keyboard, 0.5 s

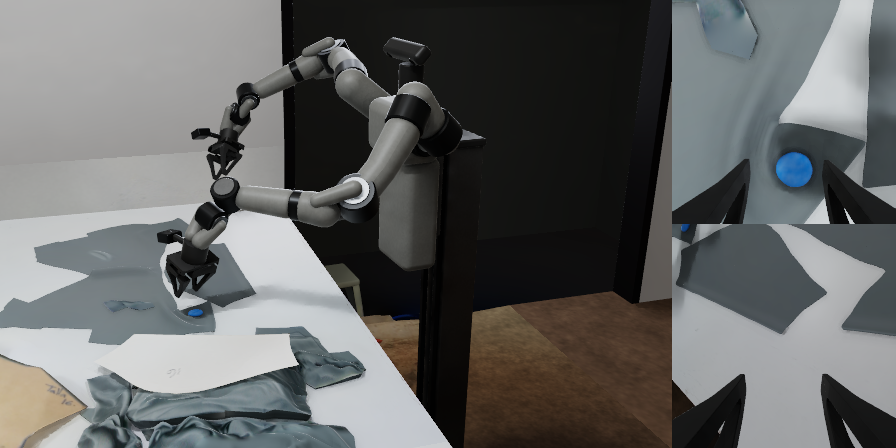R -330 633 2153, -13 71 -69, -64 47 61, 48. L -337 745 1610, -26 95 19, 66 3 75, 48. Base. Camera 806, 0 34 94, 100 0 0

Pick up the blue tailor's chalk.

R> a5 r22 s43 k6 q2 l1 z5 L> d13 f5 s1 k3 e4 l4
